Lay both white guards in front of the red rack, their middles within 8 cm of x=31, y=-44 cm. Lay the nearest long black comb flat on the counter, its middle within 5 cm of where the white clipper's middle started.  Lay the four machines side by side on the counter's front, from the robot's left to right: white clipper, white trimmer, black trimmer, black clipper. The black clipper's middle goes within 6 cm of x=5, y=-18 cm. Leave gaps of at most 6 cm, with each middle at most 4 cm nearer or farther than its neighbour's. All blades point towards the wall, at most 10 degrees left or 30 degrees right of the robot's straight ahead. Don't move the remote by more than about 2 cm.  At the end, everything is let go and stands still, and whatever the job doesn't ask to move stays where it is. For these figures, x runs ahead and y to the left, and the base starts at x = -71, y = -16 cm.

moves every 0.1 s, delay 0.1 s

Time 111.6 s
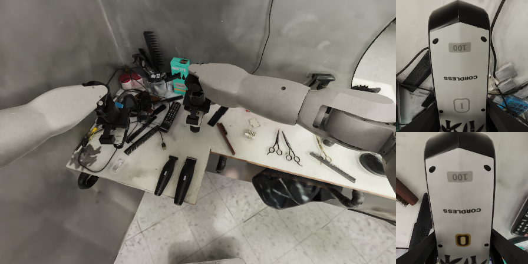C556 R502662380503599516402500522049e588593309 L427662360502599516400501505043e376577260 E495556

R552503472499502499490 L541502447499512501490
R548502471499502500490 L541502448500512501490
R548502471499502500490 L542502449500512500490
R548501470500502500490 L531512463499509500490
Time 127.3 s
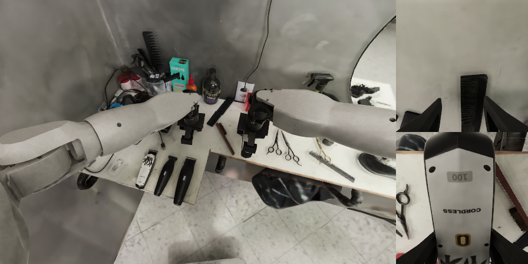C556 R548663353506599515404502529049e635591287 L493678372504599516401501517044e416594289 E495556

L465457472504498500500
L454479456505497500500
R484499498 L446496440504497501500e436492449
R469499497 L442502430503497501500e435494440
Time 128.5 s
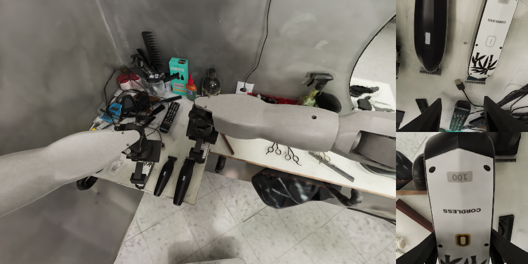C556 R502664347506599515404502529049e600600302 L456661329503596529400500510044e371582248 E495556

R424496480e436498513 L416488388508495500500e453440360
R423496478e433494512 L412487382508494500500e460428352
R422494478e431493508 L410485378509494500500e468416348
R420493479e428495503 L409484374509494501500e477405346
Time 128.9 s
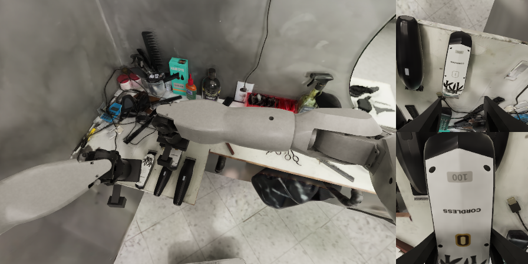C556 R478665341506599515404502529049e578601306 L442661314503594534400501507044e362576228 E495556

R419495476e425495498 L415483381508495501500e485404357
R417497474e422495493 L422483388508496501500e492405368
R415497473e419495487 L435483402506497501500e496415389
R413496472500500501490e416494482 L448484418505498501500e500426409
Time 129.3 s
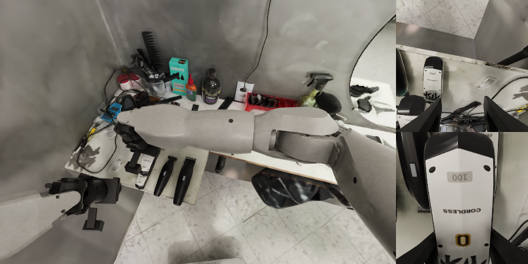C556 R454664336506599515404501529049e556601306 L429660300502592539400501503044e357566209 E495556

R426507476e427498479 L459485433504498502500e502437428
R439518479e438503476 L470487449502499502500e503450447
R461530484e458511476 L479491464e503465465
R482539488e477517478 L488495481e502480482
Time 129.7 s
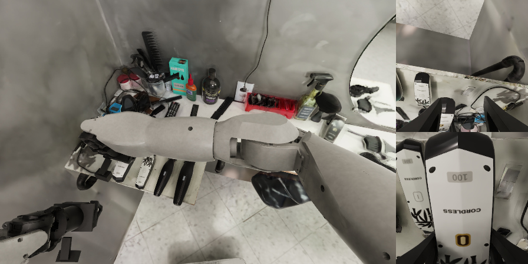C556 R432667331504599516405499530049e537601301 L419658283501591541400501501044e356553192 E495556

R498533492 L496498494
R505524499 L502498500
R502513503 L502498501
R499508503 L501499501
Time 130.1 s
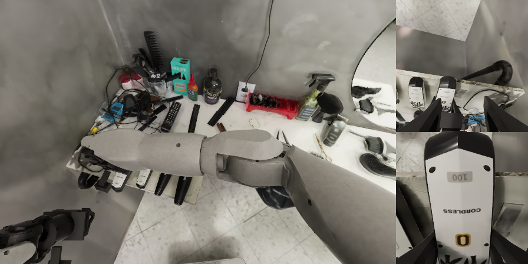C556 R430680328505599515405501530049e531606295 L416657280500591541400499500044e357549188 E495556

R500505499500499500520e499507494
R498501496500499500520e499506494
R499502494499499500515
R501503495
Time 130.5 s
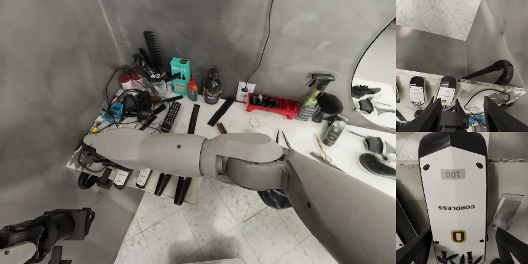C556 R430680331504599517405499530067e531608294 L417657280500591541400499501044e357549188 E495556

R501503496
R501502496
R501502497
hold
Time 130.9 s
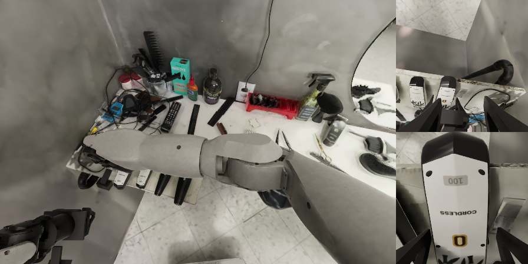C556 R430681330504599516404500530068e531608294 L417657280500591541400499501044e357549188 E495556

hold
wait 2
R501484500
R501468500
R510452499
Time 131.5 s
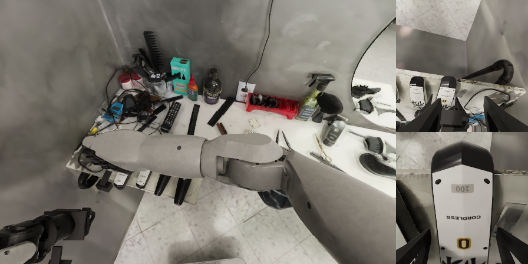C556 R430679327505599515404501528068e532607295 L417657280500591541400499501044e357549188 E495556

R521443502
R545461498502500500500
R560480495
R572492489501499498500e572490522
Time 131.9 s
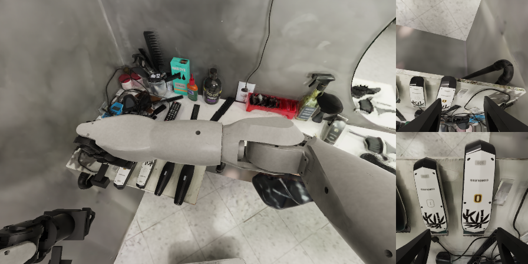C556 R438660324503599516404499527068e544603302 L417657280500591541400499501044e357549188 E495556

R578494487501499498500e577486520
R579487487502499499500e579482517
R580483488503499500500e581482512
R584485485502498500500e584482506
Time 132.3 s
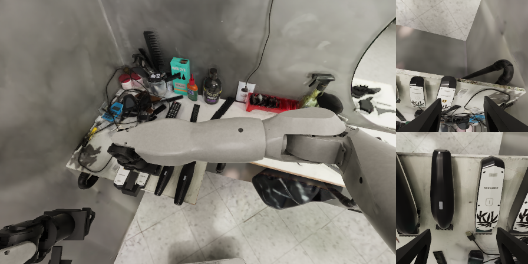C556 R461659318505599517403500525068e566601307 L417657280500591541400499501044e357549188 E495556

R588488483e587482500
R591488481501499499500e590482494
R594486480502499500500e592481488
R595484480502498500500e595480482
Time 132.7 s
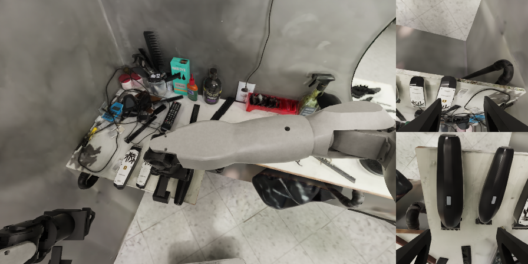C556 R483656313505598517403501523068e588597307 L417657280500591541400499501044e357549188 E495556

R599484479e599479474
R599485478502498500500e599480467
R600484477e600479459
R589486479502498500500e589482458
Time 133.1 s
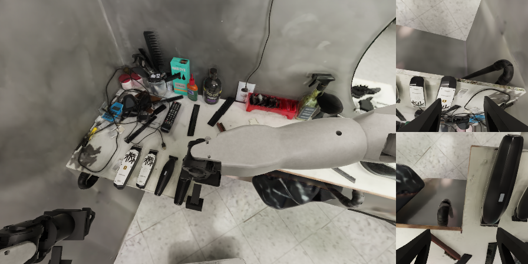C556 R505654308505598518402501521068e610593302 L417657280500591541400499501044e357549188 E495556

R578487481e578485459
R558490485e558489467
R539494489e538492477
R519497495e519495488
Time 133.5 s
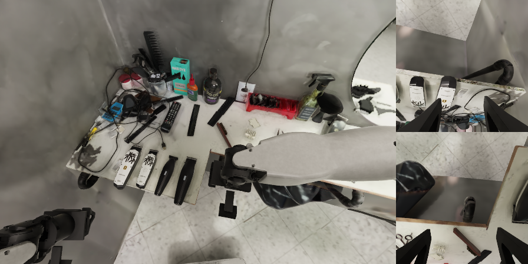C556 R524651302505598520402501519068e628589293 L417657280500591541400499501044e357549188 E495556

R503498501
R497498501
R498498501
R499498501
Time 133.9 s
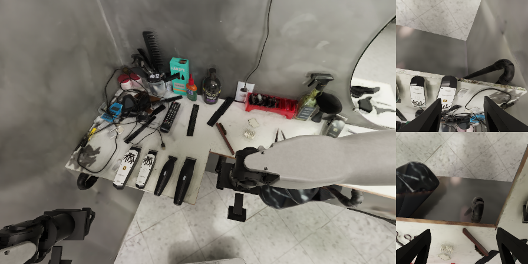C556 R528651301505598520402501520068e633588290 L417657280500591541400499501044e357549188 E495556

R499499501
hold
hold
hold
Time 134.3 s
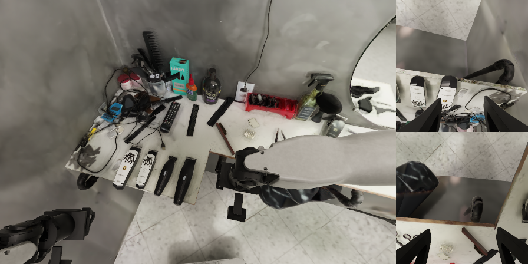C556 R527650302505598520402501520068e632589290 L417657280500591541400499501044e357549188 E495556

hold
hold
hold
hold
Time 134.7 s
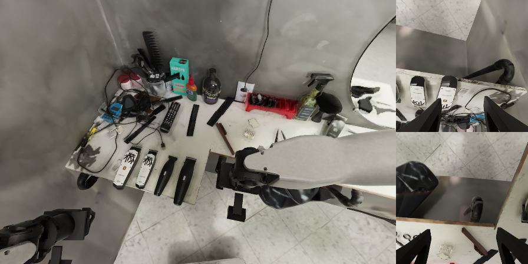C556 R527651302505598520402501519068e632589290 L417657280500591541400499501044e357549188 E495556

hold
hold
hold
hold
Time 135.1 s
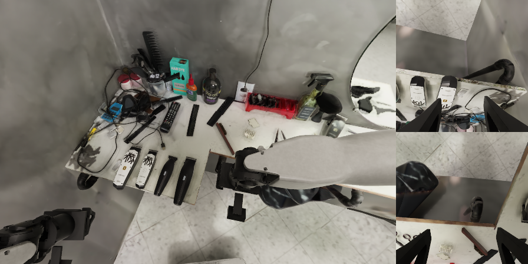C556 R527651302505598520402501519068e632589290 L417657280500591541400499501044e357549188 E495556

done
